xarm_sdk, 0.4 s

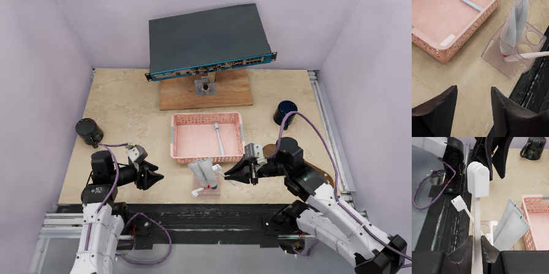R 112 -62 227, -2 98 -19, 100 3 1, 8. L 160 177 133, 47 -82 -34, -79 -56 25, 42. Camera -160 17 970, 48 -1 -88, 0 -100 1
right.set_servo_cartesian([112.4, -61.9, 227.4, 178.4, -78.9, 93.0])
right.set_gripper_position(78)
left.set_servo_cartesian([159.9, 176.5, 133.0, 143.0, -65.1, -20.5])
left.set_gripper_position(405)

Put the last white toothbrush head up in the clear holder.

right.set_servo_cartesian([101.1, -17.1, 232.9, 98.5, -81.3, 188.2])
right.set_gripper_position(0)
left.set_servo_cartesian([159.8, 176.5, 133.0, 142.8, -65.0, -20.4])
left.set_gripper_position(404)
